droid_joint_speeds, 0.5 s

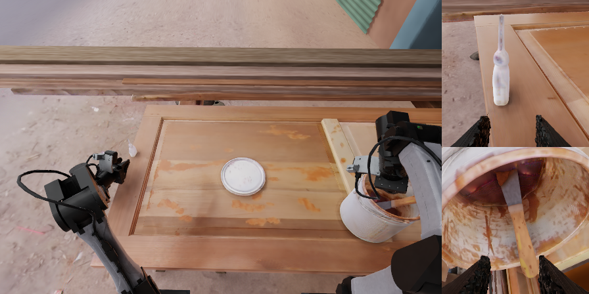R joints -12 87 92 -83 28 -75, 269 -404 244, 6 -49 -87, 86 -42 29, 39. L joints 38 129 63 42 51 18, 476 476 58, 93 -27 -25, -27 -96 3, 36. Camera -85 70 809, 65 1 -76, 2 -100 0

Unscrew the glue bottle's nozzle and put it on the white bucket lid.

[0.09, -0.06, -0.04, -0.01, 0.00, 0.06, 0.58, -0.02, 0.15, 0.07, 0.04, -0.01, -0.02, 0.61]
